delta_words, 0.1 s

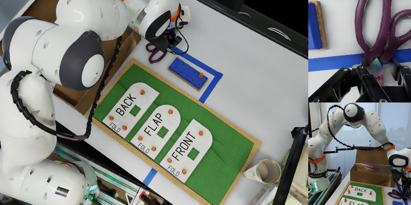R -1 1039 559, 1 100 1, -75 0 66, 40. Camera 1051, -5 96 28, 100 5 0

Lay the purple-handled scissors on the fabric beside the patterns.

R left 4 up 3 near 5 tipaway 0 close 40
